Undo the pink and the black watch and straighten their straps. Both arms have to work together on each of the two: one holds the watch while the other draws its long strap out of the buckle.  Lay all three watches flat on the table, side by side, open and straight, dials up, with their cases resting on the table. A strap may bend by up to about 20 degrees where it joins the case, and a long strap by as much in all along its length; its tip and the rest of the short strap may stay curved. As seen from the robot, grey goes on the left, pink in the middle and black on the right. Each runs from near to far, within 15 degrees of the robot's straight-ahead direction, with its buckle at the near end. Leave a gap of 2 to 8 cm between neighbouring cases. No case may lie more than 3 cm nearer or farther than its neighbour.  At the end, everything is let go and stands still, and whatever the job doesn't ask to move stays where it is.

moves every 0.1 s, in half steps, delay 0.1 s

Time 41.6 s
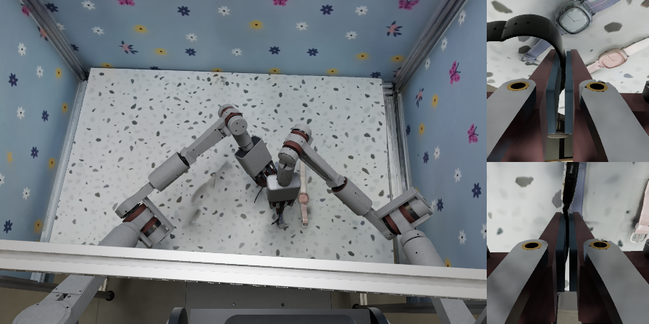C568 R529783327503599486596501528002e598744310 L525784342542582461567501574003e431736314

R513500509502428498498e491492507 L475500491502512500498
R507500505502428500498 L478500486500512500498e481490508
R504500500502462500514 L489500491500506500498e485490508
R499502492500496498514 L496500498
R504502481500502498520e489522477
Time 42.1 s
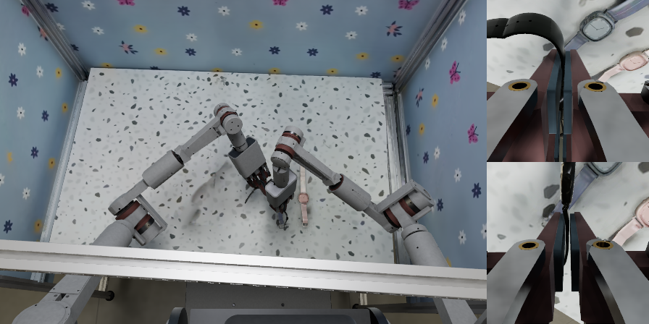C568 R531783328510599490572500569012e598742312 L521784340539582459572500569003e428735315

R511500475500502500511e495530470
R513502474
R518502482
R516502496500492500485
R513500507500484500485
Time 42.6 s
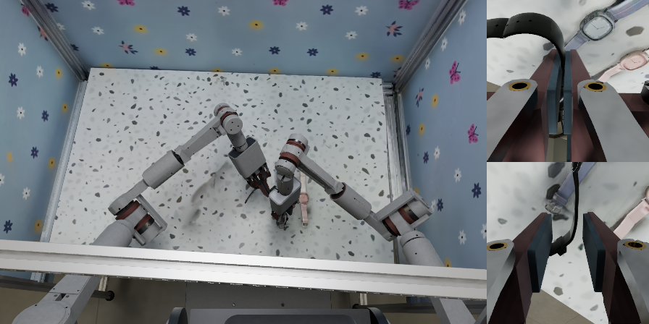C568 R535784322510599490570500571017e598745308 L521784340539582459572500569003e427735315

R511502507502482498483e500502498 Le493492507
R505500506502482500493e495504494 Le493492507
R500500500500492500500 L498500500500500500514
L500500500500500500508
L500500500498500500505
